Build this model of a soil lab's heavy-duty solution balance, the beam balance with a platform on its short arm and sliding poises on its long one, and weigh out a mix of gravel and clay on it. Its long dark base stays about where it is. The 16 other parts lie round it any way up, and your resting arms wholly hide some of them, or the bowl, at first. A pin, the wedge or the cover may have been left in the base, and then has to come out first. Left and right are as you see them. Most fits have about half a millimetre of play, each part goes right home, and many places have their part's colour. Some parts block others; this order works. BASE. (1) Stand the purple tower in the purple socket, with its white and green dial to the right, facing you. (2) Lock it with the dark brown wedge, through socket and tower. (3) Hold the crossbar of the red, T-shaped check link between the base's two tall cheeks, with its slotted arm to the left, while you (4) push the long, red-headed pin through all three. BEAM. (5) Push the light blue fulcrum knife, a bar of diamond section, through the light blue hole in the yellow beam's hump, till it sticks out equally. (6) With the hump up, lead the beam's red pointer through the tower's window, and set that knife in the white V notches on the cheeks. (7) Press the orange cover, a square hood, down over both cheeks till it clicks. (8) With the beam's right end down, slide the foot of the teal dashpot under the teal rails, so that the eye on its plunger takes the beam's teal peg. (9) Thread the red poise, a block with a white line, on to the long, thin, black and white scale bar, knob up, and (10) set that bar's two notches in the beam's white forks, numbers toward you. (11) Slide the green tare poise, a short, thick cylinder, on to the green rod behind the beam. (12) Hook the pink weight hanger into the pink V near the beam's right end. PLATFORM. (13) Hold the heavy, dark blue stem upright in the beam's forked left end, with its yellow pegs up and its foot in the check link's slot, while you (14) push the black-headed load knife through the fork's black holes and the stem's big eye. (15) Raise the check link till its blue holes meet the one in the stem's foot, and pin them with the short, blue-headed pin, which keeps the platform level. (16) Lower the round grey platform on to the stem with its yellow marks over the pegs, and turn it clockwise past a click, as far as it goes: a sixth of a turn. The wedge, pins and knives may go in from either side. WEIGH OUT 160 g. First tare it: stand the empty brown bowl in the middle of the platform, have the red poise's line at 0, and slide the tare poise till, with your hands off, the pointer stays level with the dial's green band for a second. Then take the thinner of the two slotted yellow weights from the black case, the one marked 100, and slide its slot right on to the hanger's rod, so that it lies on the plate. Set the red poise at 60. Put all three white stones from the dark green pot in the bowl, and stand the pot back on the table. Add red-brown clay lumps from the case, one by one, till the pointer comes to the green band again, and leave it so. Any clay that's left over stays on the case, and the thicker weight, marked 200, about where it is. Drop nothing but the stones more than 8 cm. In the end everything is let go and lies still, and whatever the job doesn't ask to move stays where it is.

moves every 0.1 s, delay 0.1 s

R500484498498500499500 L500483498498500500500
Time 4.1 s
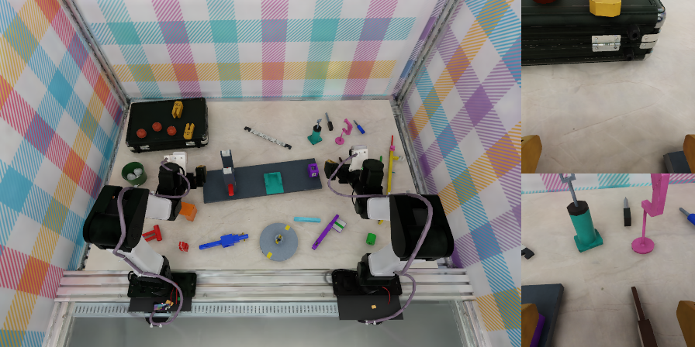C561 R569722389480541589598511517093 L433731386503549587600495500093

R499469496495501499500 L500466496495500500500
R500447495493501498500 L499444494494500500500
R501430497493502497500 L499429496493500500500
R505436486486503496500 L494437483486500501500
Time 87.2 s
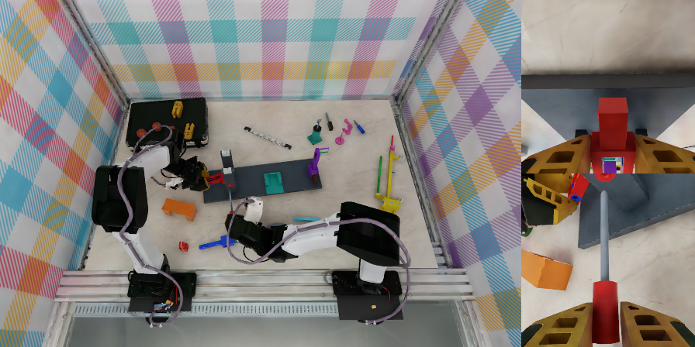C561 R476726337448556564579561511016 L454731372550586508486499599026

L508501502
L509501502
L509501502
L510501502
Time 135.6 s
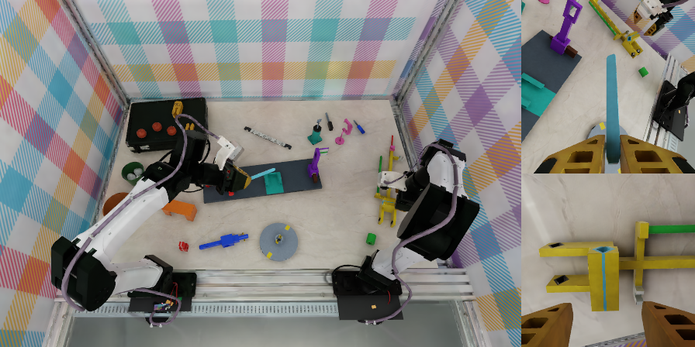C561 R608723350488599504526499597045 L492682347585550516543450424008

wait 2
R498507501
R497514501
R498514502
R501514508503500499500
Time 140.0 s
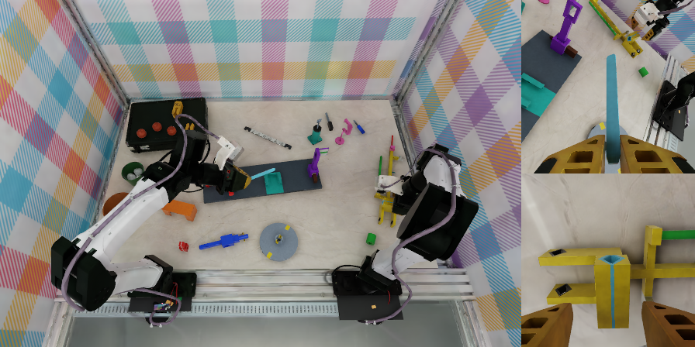C561 R607727349488599504526500596045 L492682347585550516543450424008

R500499504
R499500502
hold
hold
hold
hold
hold
R500499501
R499499500
R499499499
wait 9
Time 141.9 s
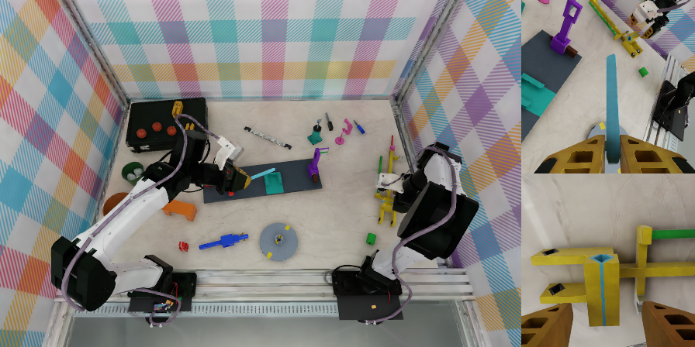C561 R607727350488599504527499596045 L492682347585550516543450424008

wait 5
R499502499
R499504499
R499508499
R499510499
R499511501
R501512504
R502512507
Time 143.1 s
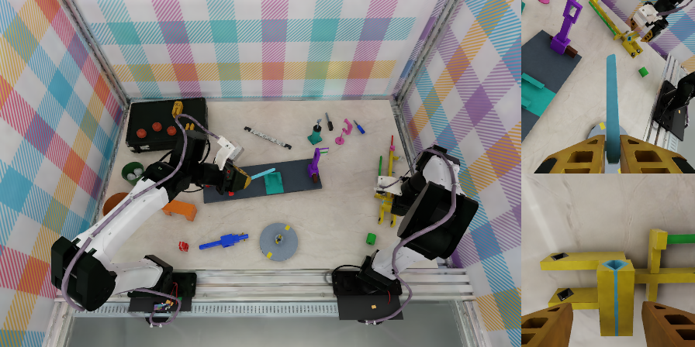C561 R606729348486599502527502596045 L492682347585550516543450424008

R502513508
R502511508
R502512508
R502513508501500499500
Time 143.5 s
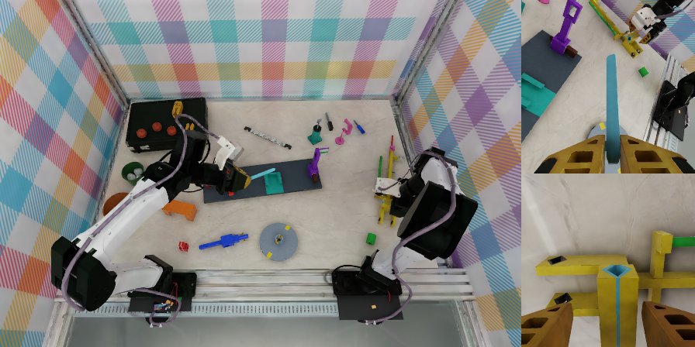C561 R606731348487599503526501596045 L492682347585550516543450424008

R501512507
R501511506
R501511505
R502511505
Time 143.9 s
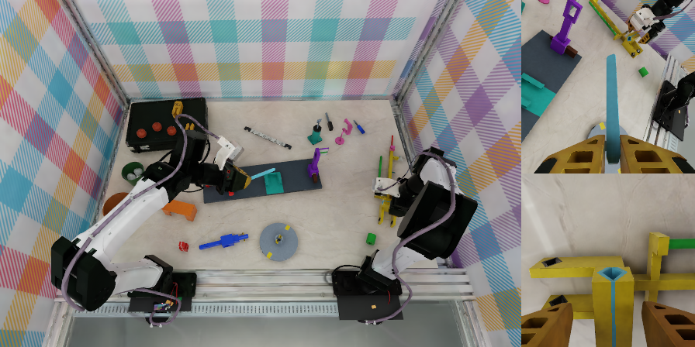C561 R606731349487599504526500597045 L492682347585550516543450424008

R501510505
R501508504
R501504503
R501502502
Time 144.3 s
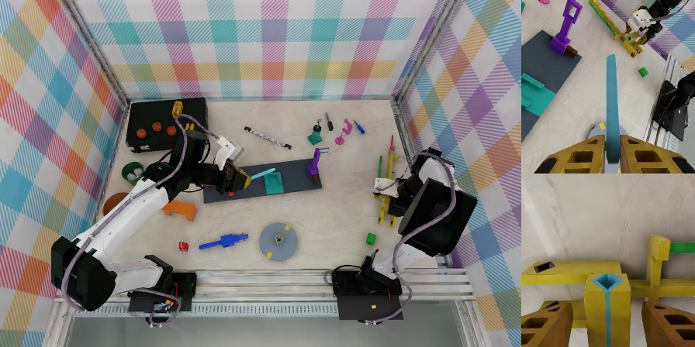C561 R606734350487599503526500597045 L492682347585550516543450424008

hold
hold
hold
hold
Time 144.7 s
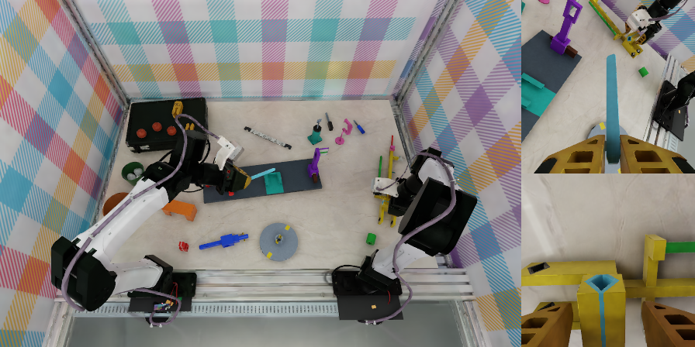C561 R606734350488599504526499596045 L492682347585550516543450424008

hold
R500500499500499500460
R500500499500499500460
R500500499500499500475
R501500499500500500476
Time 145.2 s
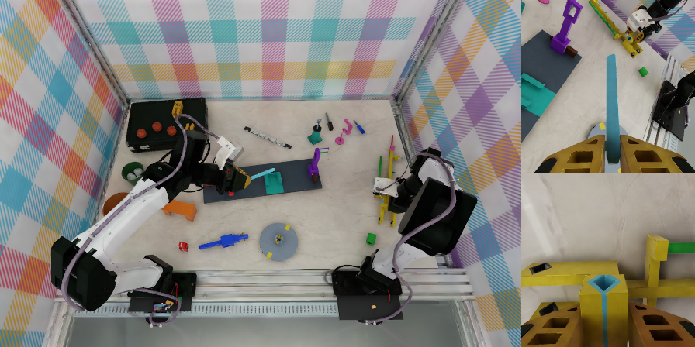C561 R606734350488599504526499596024 L492682347585550516543450424008

R501500499500500500476
R500500499500499500476
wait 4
R501498499
R501496499
R500494499
R500493499
R500490499
R500487499
R500482499
R500477499
R492470498500500500490
R484464499
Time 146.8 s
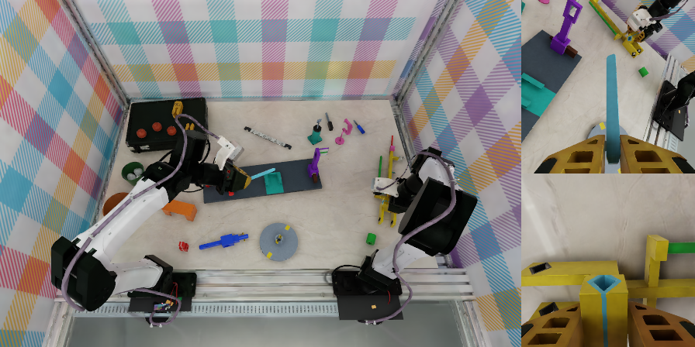C561 R605733350486599502526502596024 L492682347585550516543450424008

R472467499502502499490
R463472499503504499490
R473479498503505499490
R474487494501506500490
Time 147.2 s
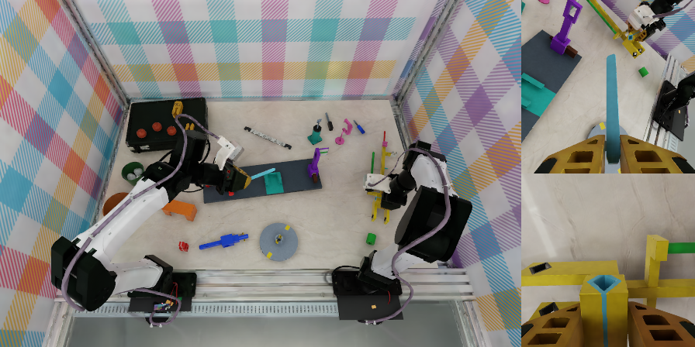C561 R597727351487599503524500597024 L492682347585550516543450424008

R475491492500506501490
R472491494500506501490
R470489496502505500490
R472489497502506500490
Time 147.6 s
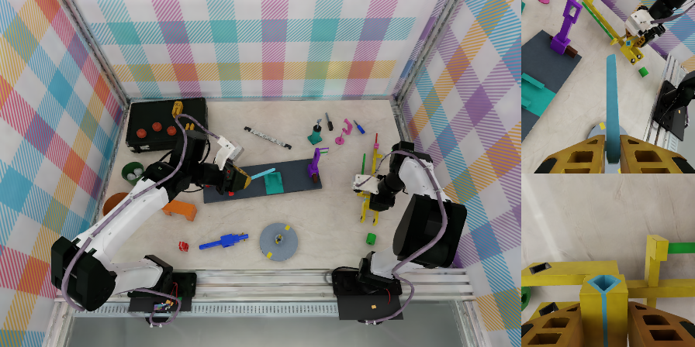C561 R588727349487599502526502596024 L492682347585550516543450424008

R472490497503506500490
R470490498503506500490
R470491499503507500490
R479490501504506500490
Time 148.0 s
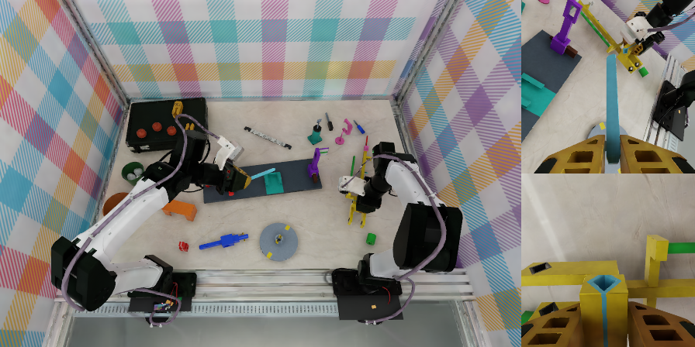C561 R576727347487599500527504596024 L492682347585550516543450424008

R483493503505507499490
R485494504505506499490
R485495506506505499490
R491494508507504499490
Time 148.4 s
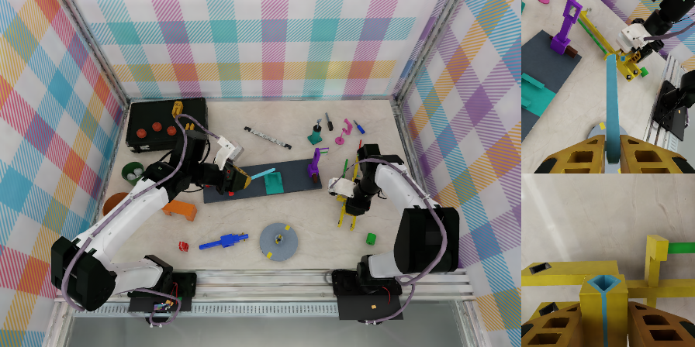C561 R570728345487599498530505595024 L492682347585550516543450424008

R497496510507504499490
R500498510507503499490
R501499510507503499490
R501499510507502499490
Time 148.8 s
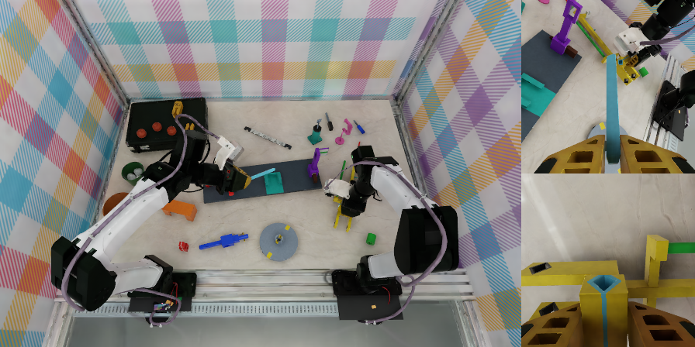C561 R568730345487599499532505594024 L492682347585550516543450424008

R501500511507501499490
R501501510507501499490
R502501509506501499490
R502498508505501499490
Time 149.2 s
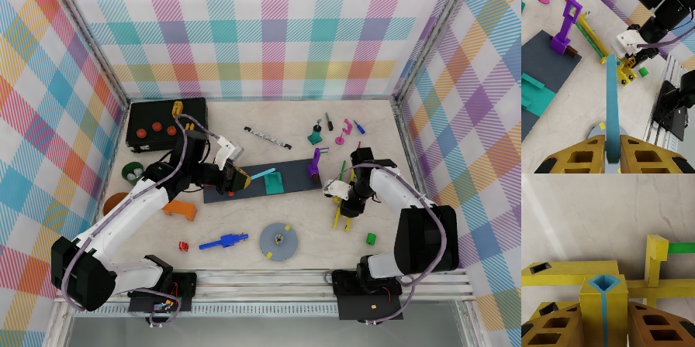C561 R568732346487599501533503594024 L492682347585550516543450424008

R502496507504501499490
R502495506504501499490
R502495506504501499490
R502495506504501499490
R502496506504500499490
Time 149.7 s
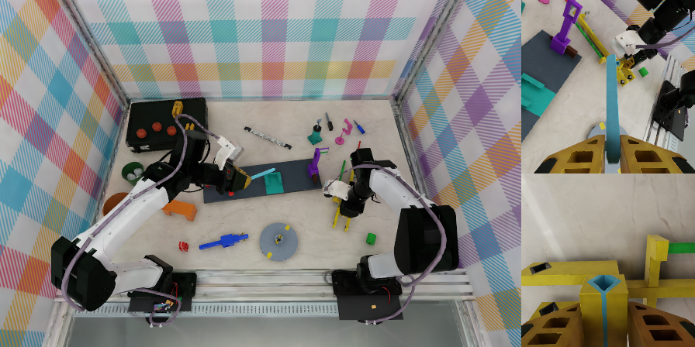C561 R568732346487599502533503594024 L492682347585550516543450424008

R502496506504500499490
R502496505503500499490
R502496504
R501497503
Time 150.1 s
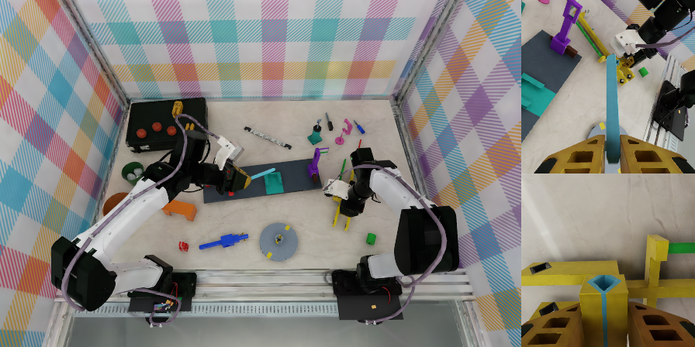C561 R568732347487599503534501594024 L492682347585550516543450424008

R501498503
R500498503
R500498502
R500498502
R500498502
R500498502
R500498502
R500498502
R500498502
R500498502
R500501502
R500504502
